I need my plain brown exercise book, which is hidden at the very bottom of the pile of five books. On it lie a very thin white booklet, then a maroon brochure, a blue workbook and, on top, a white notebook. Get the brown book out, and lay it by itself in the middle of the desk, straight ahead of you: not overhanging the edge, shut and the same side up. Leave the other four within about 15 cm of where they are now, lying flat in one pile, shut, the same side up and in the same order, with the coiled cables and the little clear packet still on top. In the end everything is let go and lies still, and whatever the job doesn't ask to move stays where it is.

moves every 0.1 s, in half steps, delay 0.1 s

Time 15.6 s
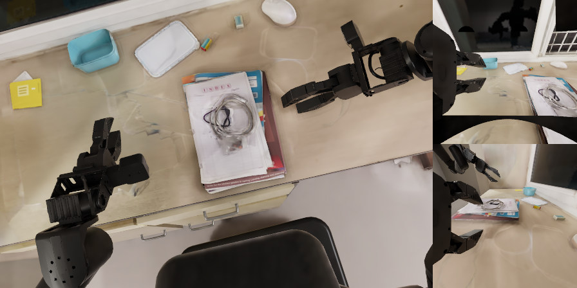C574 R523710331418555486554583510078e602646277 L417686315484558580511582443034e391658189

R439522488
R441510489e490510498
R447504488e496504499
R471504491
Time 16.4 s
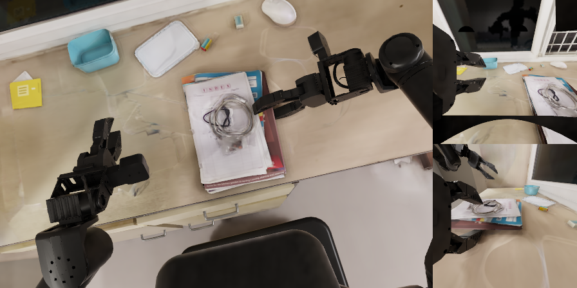C574 R506715329418556486555583509078e596651278 L417686315484558580511581443034e391658189

R487488495
R493480496
R494474499e517488498
R496472501e516488500
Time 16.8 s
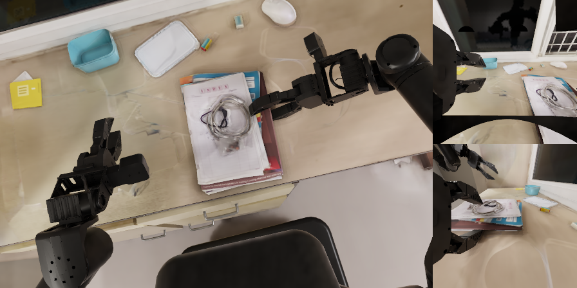C574 R504713327418556485555583509078e596651278 L417686315484558580511581443034e391658189

R498482502
R497490503
R497492503
R497492503
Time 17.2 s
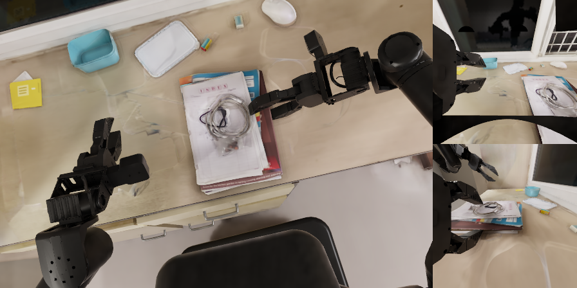C574 R504711327418555485555583509078e597650278 L417686315484558580511581443034e391658189

R497492503
R498492502
R500494502
R500496502
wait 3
R488498499
R476500497
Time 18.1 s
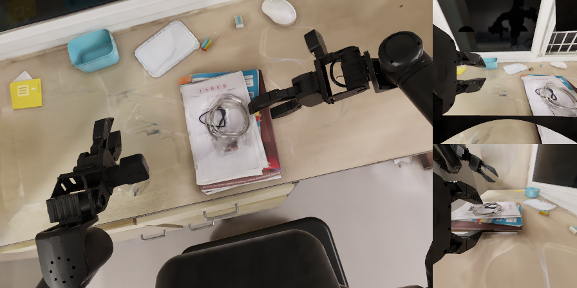C574 R504711328418555485554583509078e597650278 L417686315484558580511581443034e391658189

R453500491
R436500483
R425500479
R423502476
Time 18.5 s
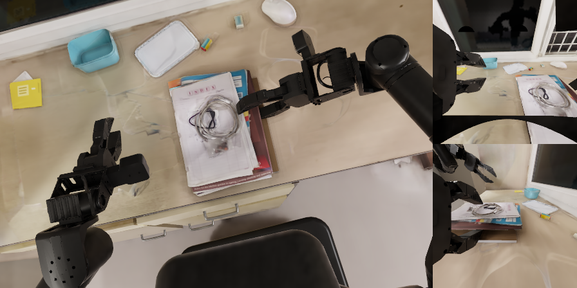C574 R493710327418555486554583509078e593652279 L417686315484558580511581443034e391658189

R433504479
R433504479
R430504482
R433498481
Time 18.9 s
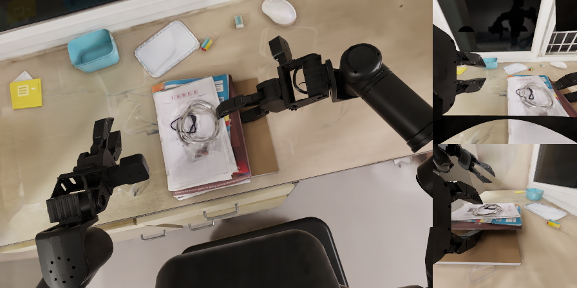C574 R482711325418555486555583509078e587655279 L417686315484558580511581443034e391658189

R433498481
R428500482
R430498482
R433500481500496502500
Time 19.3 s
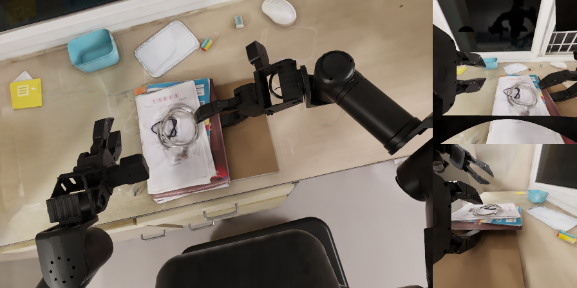C574 R468710322418555486554584509078e579658280 L417686315484558580511581443034e391658189

R430502482
R434500483
R433498481
R430502482e443508499
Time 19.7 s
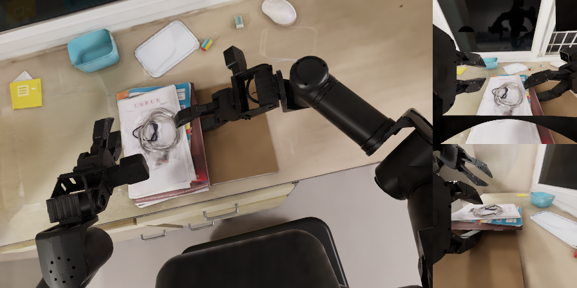C574 R456710320417555485554584509078e570660281 L417686315484558580511581443034e391658189

R433500481
R432496482
R433500487
R442506483500496498500
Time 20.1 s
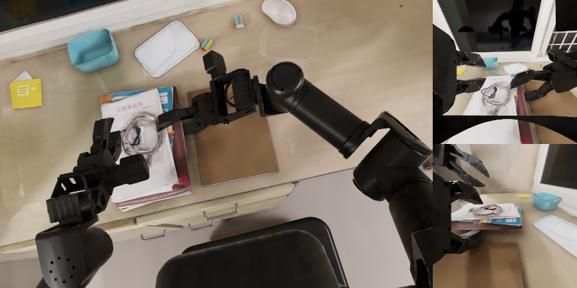C574 R441711317418555485554584509078e560661281 L417686315484558580511581443034e391658189

R456512484501496496500
R477520491
R488526491501498496500e491490510
R511520496502500492500e509490512
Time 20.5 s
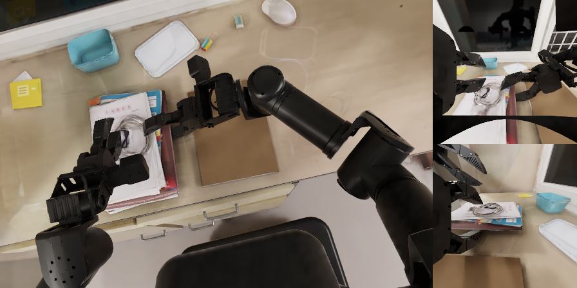C574 R436713316419556485555583510078e555660282 L417686315484558580511581443034e391658189

R528508502503498488500
R544488504502498490500
R551472503
R562472500
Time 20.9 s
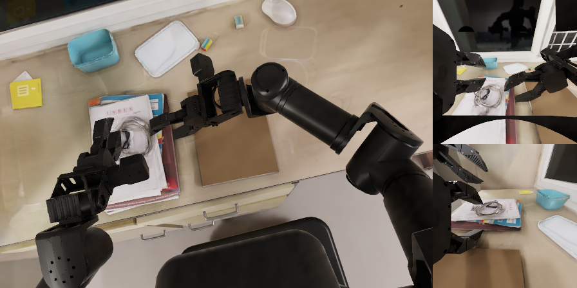C574 R441712317422560485559580511078e559658283 L417686315484558580511581443034e391658189

R569476495500500500500
R548486495
R555500492
R566506482
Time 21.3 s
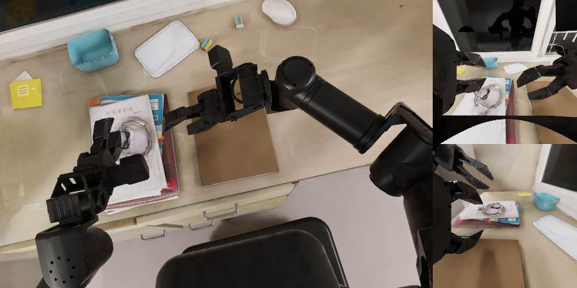C574 R453705316421559485558581512078e572659282 L417686315484558580511581443034e391658189

R573514486
R571514483
R574512482500500500500
R573512484
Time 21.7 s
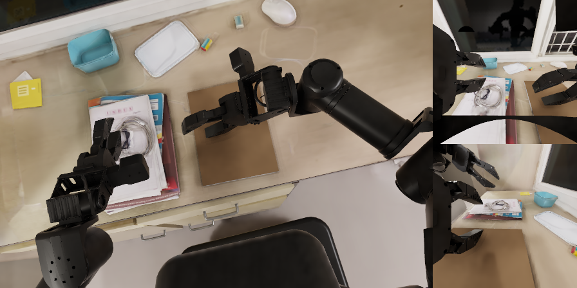C574 R465705314421559485558581512078e582659278 L417686315484558580511581443034e392659189

R572514480 L526510512502500500500
R570512473 L550520522
R568514472 L564528525502502498500
R568514464498500500500 L562526526
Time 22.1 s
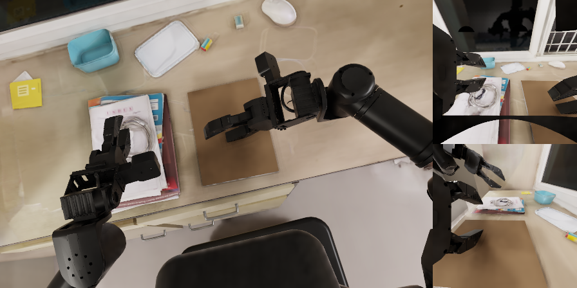C574 R479706310420559485557581512078e594657273 L424689317484557581511582444034e396664192

R567514458 L562530526502500500500
R565518457498502498500 L558528525
R560516454e552488450 L553534520502502500500
R559516448e553484446 L547536519
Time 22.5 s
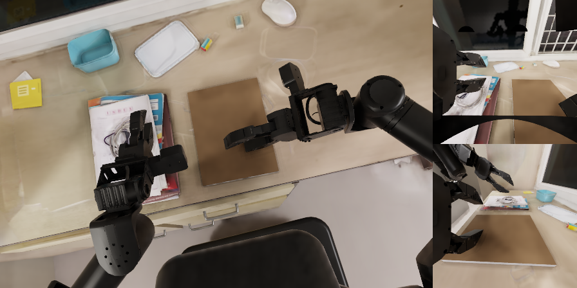C574 R491706304419557486556582511078e606653266 L436694322484555582510583446034e406672198

R553514446498502498500 L544538514
R555516447 L539538511
R556516443 L533540508
R553516446498502498500 L527540506
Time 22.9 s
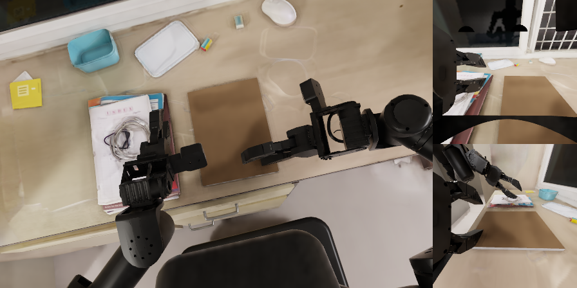C574 R502707293419557487556582510078e617648256 L445703325485555582510584446034e414677201

R535514465 L516526504
R530514468 L512520503
R527510471 L512518503
R529514472 L514520503
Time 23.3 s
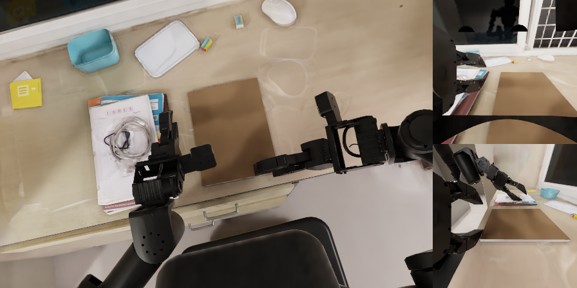C574 R508708287419557488556582510078e623641252 L449708326485555582510583446034e417678201

R524512475 L510516502
R519510478 L508514502
R517510481 L506510501
R516510483498502498500 L506510501
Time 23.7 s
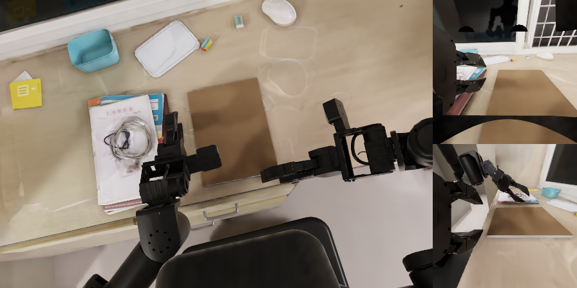C574 R511708284419557487556582510078e626636250 L450710326485555582510583446034e419679201

R516510485 L506508501
R516510483 L504510501
R514508485 L504508501
R509508490 L502506500
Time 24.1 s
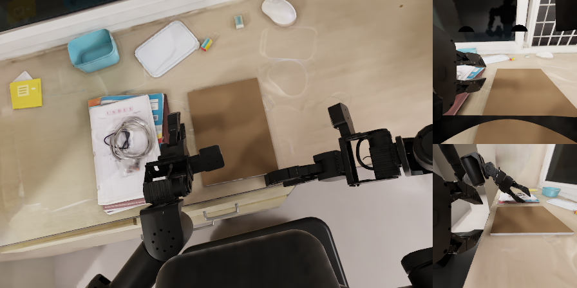C574 R513708282419557488556582509078e628633249 L452712326485555582510583446034e420680202

R506508493
R505508495
R505508495
R505508497
R503506497
R503506497
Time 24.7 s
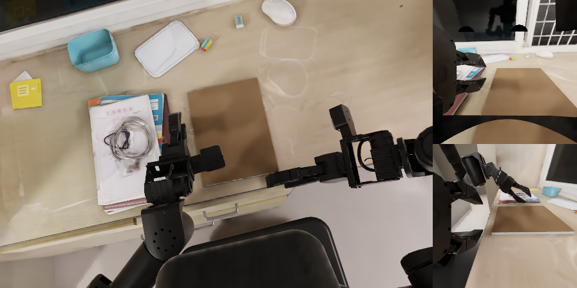C574 R513709281419557488556582509078e628632249 L452712326485555582510583446034e421680202

R503504497
R500504498
R500502498
hold
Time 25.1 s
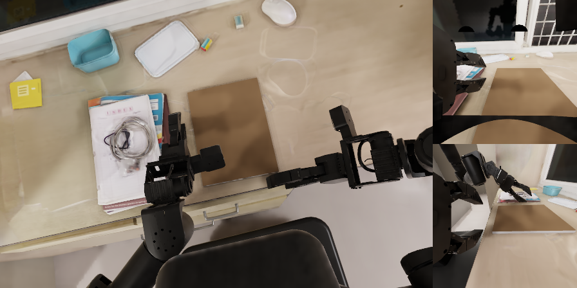C574 R514709281419558488557582509078e628632249 L452712326485555582510584446034e421680202

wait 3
L502512502
L502526502500498500500
L500532500
L497530497
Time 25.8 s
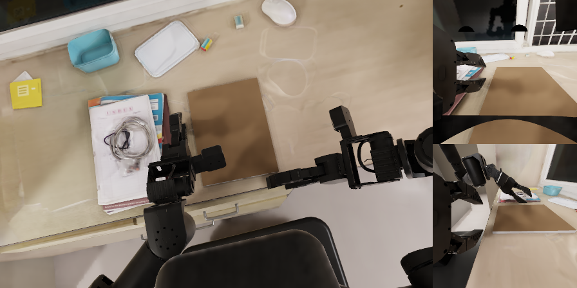C574 R514709281419558488557582509078e628632249 L452716327484555582510584446034e422680201

L486520497
L481514496
L471508493
L467508490
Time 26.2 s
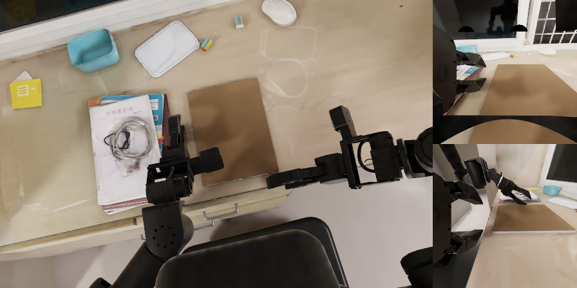C574 R514709281419558488557582509078e628632249 L449718327484554583510584447034e420679200

L463508490
L463508490
L463508492498496502500
L467508492
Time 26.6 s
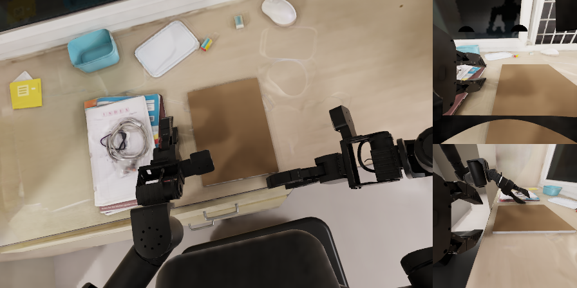C574 R514709281419558488557582509078e628632249 L444718326484554583510584447034e416678198

L473508492
L475508492
L477508493
L477508493
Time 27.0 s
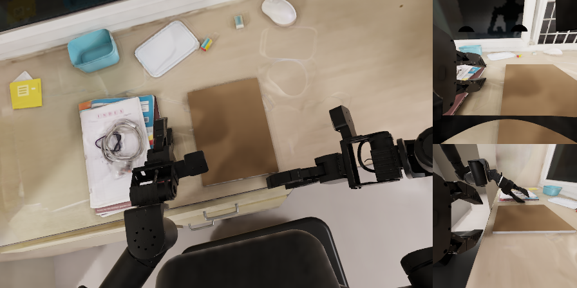C574 R514709281419558488557582509078e628632249 L441718325484554583510584447034e415677197

L475508492
L481508494
L487508495
L491508496
